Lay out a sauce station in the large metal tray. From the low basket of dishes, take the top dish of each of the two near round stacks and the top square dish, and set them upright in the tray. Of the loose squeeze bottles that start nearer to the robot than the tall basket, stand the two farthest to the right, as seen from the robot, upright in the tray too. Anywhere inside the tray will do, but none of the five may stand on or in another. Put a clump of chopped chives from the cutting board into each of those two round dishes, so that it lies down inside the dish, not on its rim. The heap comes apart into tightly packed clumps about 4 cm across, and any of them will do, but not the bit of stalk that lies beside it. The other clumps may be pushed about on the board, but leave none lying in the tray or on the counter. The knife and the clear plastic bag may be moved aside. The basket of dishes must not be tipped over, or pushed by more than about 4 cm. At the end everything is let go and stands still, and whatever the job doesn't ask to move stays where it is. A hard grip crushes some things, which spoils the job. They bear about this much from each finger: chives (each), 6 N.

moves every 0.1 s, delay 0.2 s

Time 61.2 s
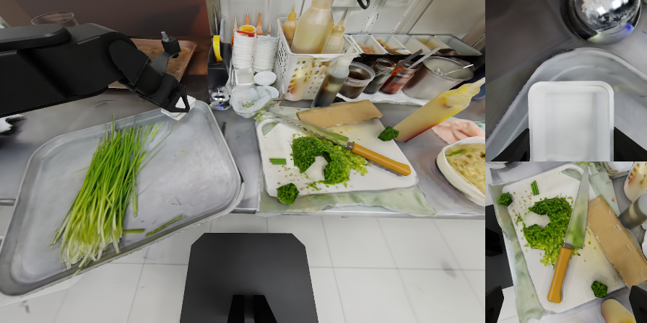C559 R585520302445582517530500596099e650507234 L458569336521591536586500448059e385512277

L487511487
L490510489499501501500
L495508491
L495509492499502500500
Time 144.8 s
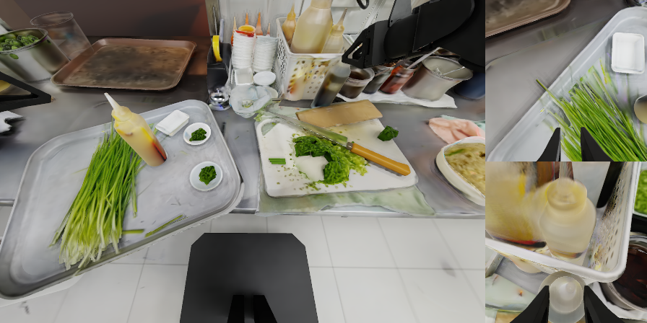C559 R566544351477563574595499531027e637503271 L412543313528575560590501457015e369510212

R499465487502498501500
R497460488502497501500
R493464487501496501500
R485477481500493500500
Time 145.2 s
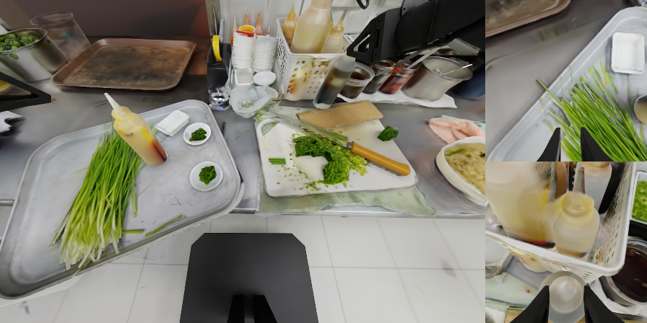C559 R564536348475561575594498533027e638501269 L412543313528575560590501457015e369510212

R481483479501491500500
R475489474500488500500
R473490471500487500500e502503498
R471489469501486501500e501503500
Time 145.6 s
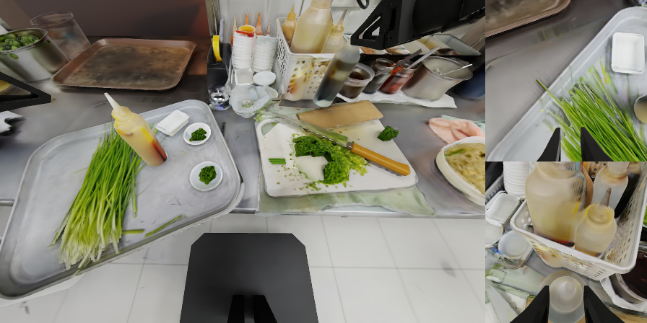C559 R558532341467563570590499543027e638499268 L412543313528575560590501457015e369510212

R478494479501490501500
R482500481499492500500
R479499479499491500500
R470498473499488500500
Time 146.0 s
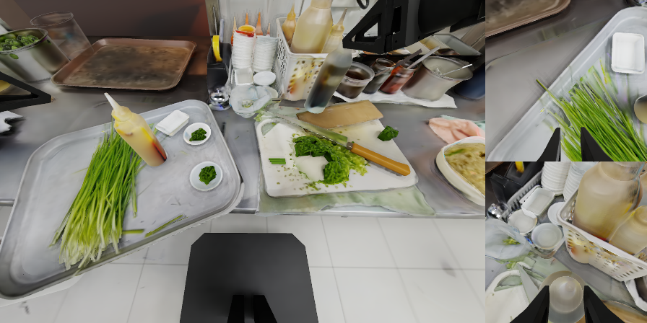C559 R551530333459563566584499554027e638499268 L412543313528575560590501457015e369510212

R464498471499486500500
R462497471500485499500
R475497480500490499500
R478497482500491500500
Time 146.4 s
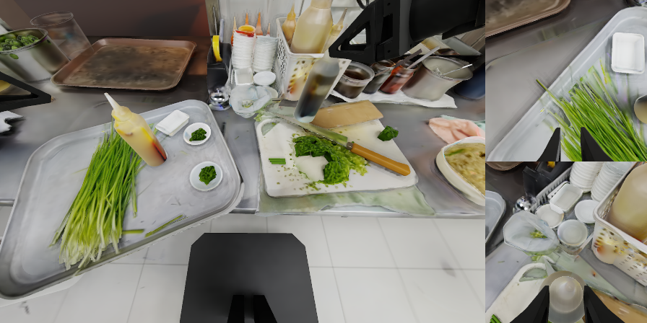C559 R540530325450564558576500565027e636499271 L412543313528575560590501457015e369510212

R477496482501492500500
R466496478501489500500e484502523
R460497475500487500500e479502528
R461498476500487500500
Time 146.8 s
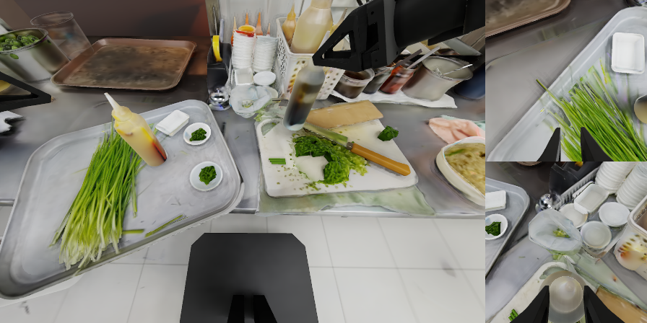C559 R531530320445565553569500573027e631499278 L412543313528575560590501457015e369510212

R476499483500491500500
R476499484500492500500
R470499482500492500500
R459500476500488500500
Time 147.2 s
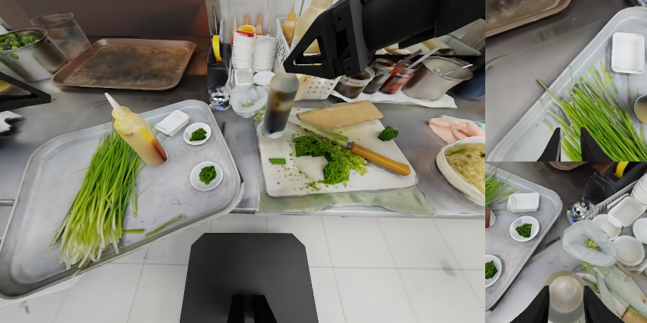C559 R521529315439565547561500579027e623498287 L412543313528575560590501457015e369510212

R472499481501490500500
R480499486500493500500
R478499486500493499500
R467499481500490500500e469503523
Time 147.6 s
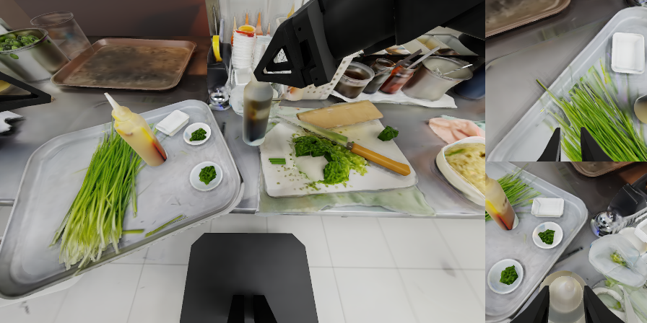C559 R509530310435564540552500585027e614498295 L412543313527575560590501457015e369510212

R463499480500489500500e464503525
R463499482500490500500
R477498490501494500500
R477497490501494500500
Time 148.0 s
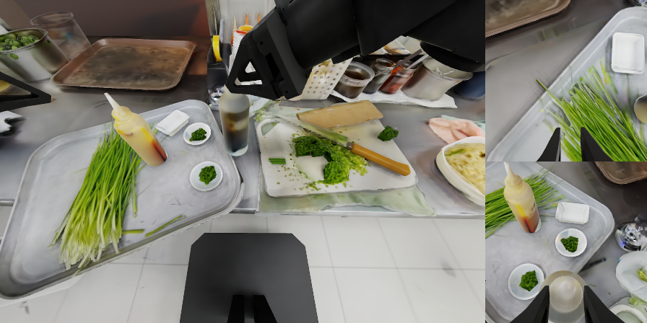C559 R496530303430565530540501592027e604499302 L412543313528575560590501457015e369510212

R472498488501493500500
R463499483501490500500
R475499488501493500500
R477501491501495499500e474503509
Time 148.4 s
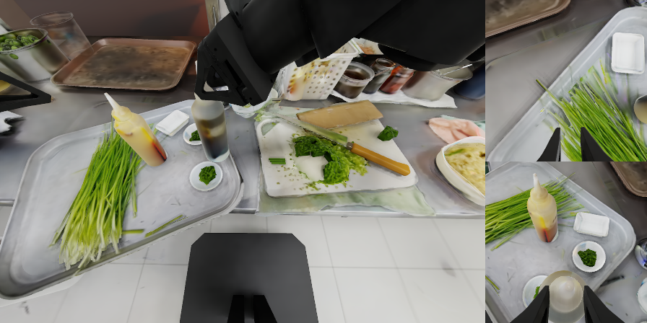C559 R485530298427564523531501595027e593499307 L412543313528575560590501457015e369510212

R472503489501494499500e468505511
R463507482499491499500
R477504488500494500500
R483506495500497500500
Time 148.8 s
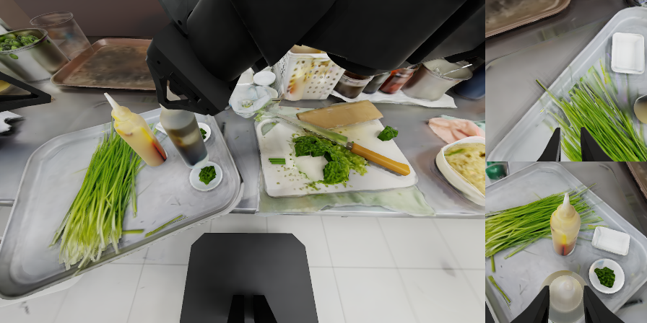C559 R474530293425564517522500597026e582500311 L412543313528575560590501457015e369510212

R482511493500497499500
R477516491499497498500
R476517489500497499500
R486512495
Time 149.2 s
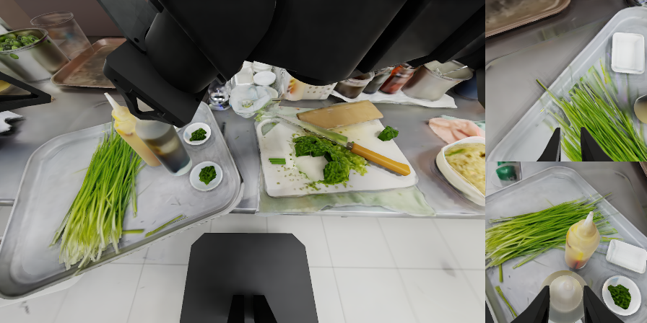C559 R467533291425564514518500598026e573501314 L412543313528575560590501457015e369510212

R490513495
R490513497
R489514494
R492513495
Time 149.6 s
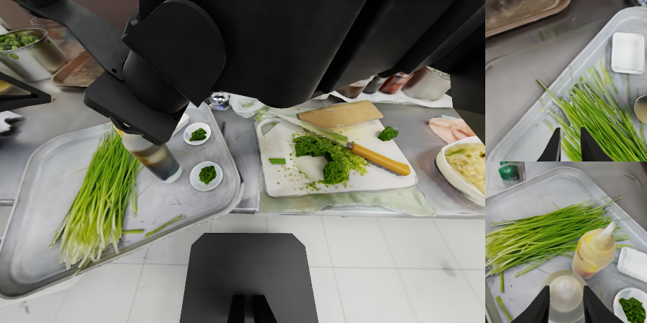C559 R461537290424564514518500598026e566503315 L412543313528575560590501457015e369510212

R494510497
R495510497
R496509496e493508501
R497509496e495508501
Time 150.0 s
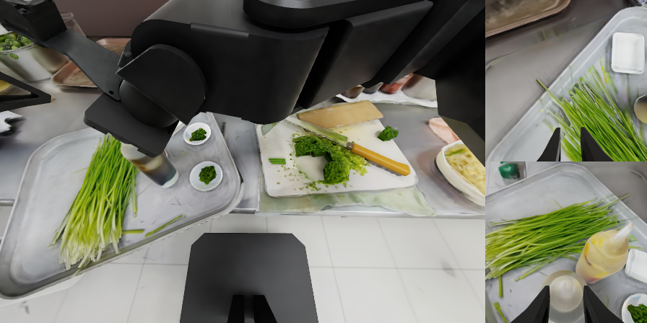C559 R459541289425564514518500598026e563506315 L412543313528575560590501457015e369510212

R498510496
R499508497
R499506498
R499505498
